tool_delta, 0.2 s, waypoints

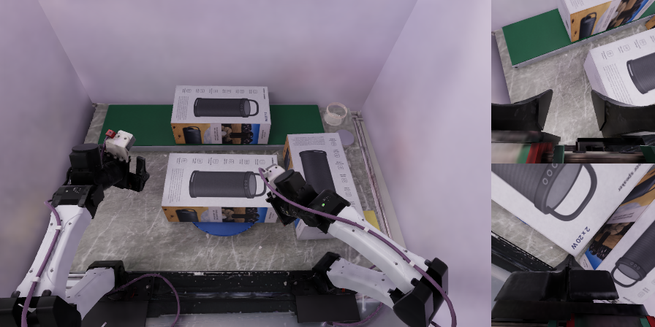R 137 813 368, -31 82 48, 79 -6 61, 1. L -298 760 468, 28 55 79, 94 0 -33, 85. Camera 956, 4 83 55, 100 -5 0

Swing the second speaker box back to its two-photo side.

R506496484514504493512 L498492527507515496501
